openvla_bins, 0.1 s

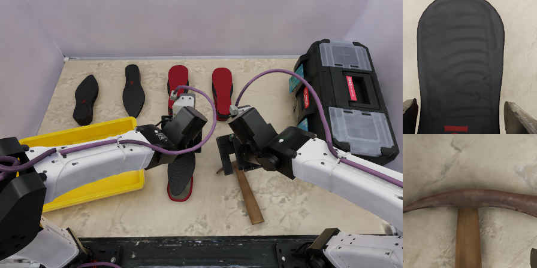R 118 78 646, -13 3 99, 96 -23 13, 90. L -51 18 695, 7 -25 97, 100 5 -6, 58. Camera 694, 0 -49 -87

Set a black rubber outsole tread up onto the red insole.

128 128 128 128 128 128 255 128 128 128 128 128 128 51
